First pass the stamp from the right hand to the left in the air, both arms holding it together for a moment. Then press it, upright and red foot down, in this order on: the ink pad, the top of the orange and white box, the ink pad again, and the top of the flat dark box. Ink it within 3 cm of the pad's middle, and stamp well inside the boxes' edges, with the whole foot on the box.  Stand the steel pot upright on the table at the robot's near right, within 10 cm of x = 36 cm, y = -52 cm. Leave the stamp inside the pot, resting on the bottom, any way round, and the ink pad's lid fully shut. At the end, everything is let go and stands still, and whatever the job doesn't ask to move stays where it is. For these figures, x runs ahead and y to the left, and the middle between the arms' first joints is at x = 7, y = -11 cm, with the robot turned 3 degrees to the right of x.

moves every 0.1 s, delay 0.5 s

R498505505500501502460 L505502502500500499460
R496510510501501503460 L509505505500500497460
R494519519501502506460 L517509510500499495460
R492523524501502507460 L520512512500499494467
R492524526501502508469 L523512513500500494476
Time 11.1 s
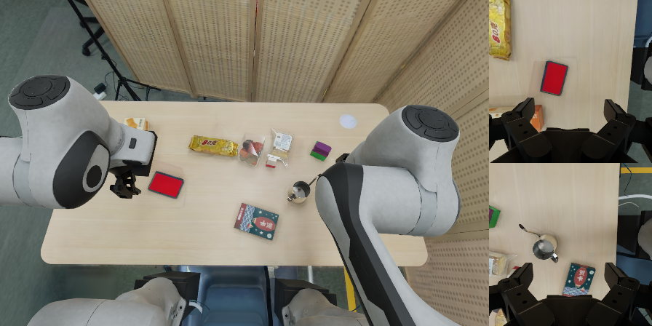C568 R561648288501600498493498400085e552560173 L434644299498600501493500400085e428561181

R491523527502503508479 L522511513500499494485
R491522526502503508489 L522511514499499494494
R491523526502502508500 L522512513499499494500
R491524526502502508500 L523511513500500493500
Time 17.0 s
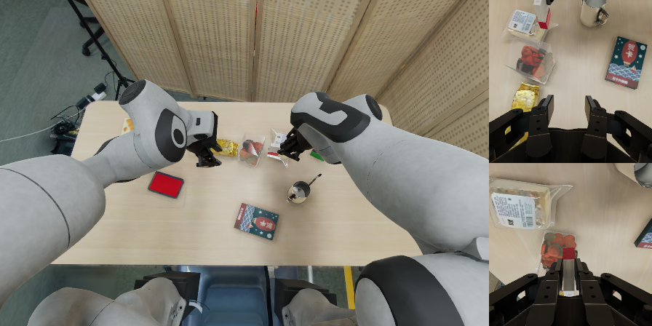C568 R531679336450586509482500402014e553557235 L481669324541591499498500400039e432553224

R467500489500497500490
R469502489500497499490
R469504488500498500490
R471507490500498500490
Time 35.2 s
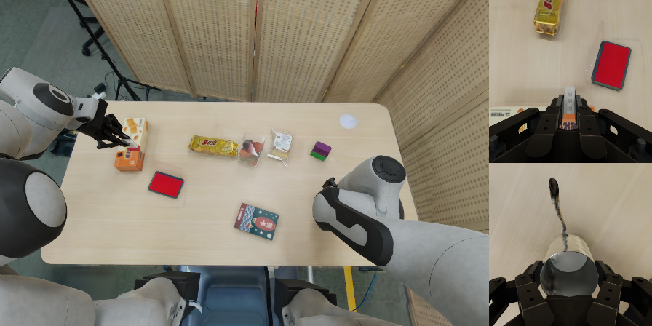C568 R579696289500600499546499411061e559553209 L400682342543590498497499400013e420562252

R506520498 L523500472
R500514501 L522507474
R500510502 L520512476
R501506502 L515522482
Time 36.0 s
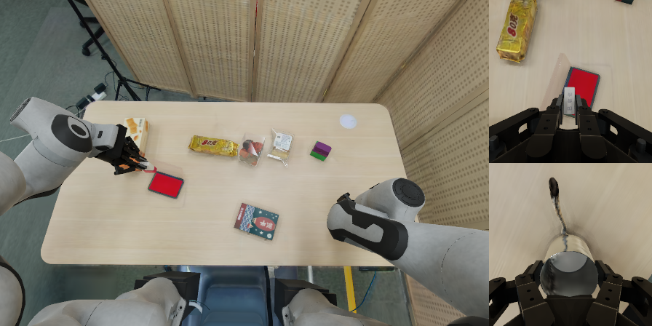C568 R590706281500600500546500411061e563554217 L418683320542591498497499400013e423555233

R500502500 L503515499
R500502500 L502513499
R500502500 L502513499
R500502500 L502511500
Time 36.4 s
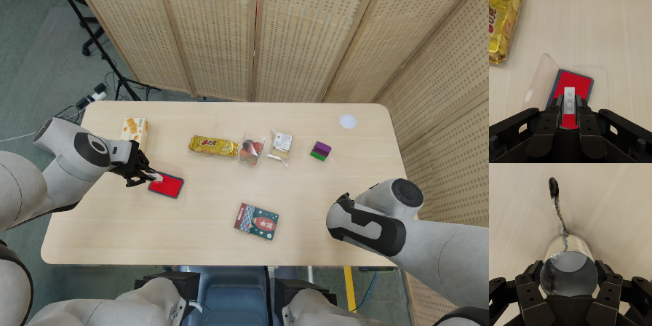C568 R590707281500600500546500411062e563554218 L422695315542591498498499400013e424555236

R500502500 L501504500
R500502500 L500503500
R500502500 L500504500
R500502500 L500507500
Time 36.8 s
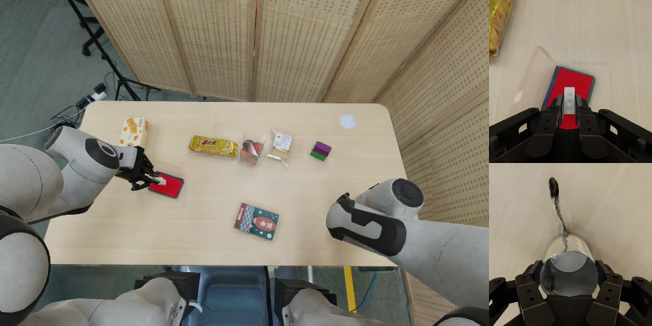C568 R590707281500600500546500411062e563554218 L422701315542591498498499400013e425557241

R500502500 L501506501
R500502500 L501504502
R500502500 L501504501
R500502500 L500504500
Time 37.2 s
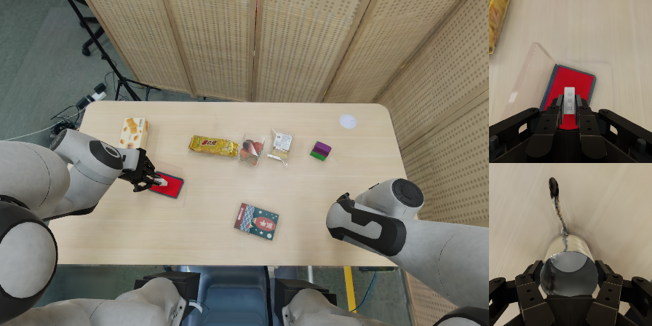C568 R590707281500600500546500411062e563554218 L422703314542591498498499400013e425558244

R500502500 L500504499
R500502500 L500504499
R500502500 L500504499
R500502500 L500504499
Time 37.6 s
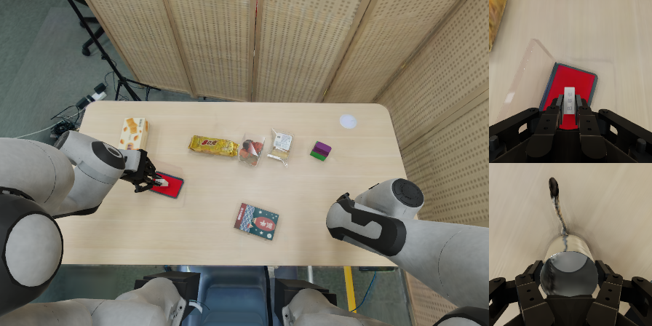C568 R590707281500600500546500411062e563554218 L422705315542591499498499400013e425558246

R500502500 L500504499
R500502500 L500504499
R500502500 L500504499
R500502500 L500504499
R500502500 L500504499
R500502500 L500504499
R500502500 L500504499
R500502500 L500504499
R500502500500500500524 L501497499
R500502500500500500524 L502490499
R500502500500500500524 L509480496
R500500500500500500516 L516473493
R501492500500500500506 L524480488
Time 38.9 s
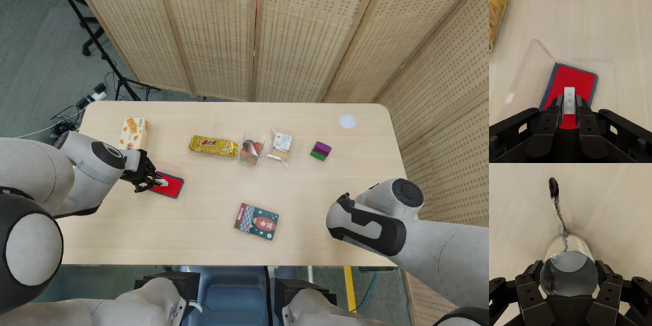C568 R590707281500600500546500411062e563554219 L422705315543590499498500400013e425558245

R500485500 L529489487
R501473499 L533496486
R500467499 L533497487
R501463498 L533497487
